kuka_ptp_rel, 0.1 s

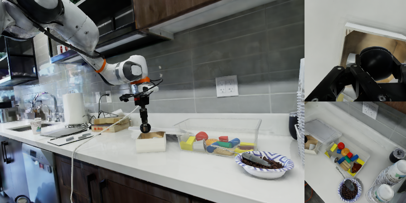R joints 17 26 -16 -100 5 124 48, 653 31 100, -2 -3 -100, 75 66 -3, 49. Camera 0 -520 279, 80 60 -6, 59 -80 -10

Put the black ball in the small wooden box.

PTP_REL {A1 0.00, A2 0.68, A3 0.08, A4 -0.28, A5 0.04, A6 0.93, A7 0.00}
GRIP(9.5)
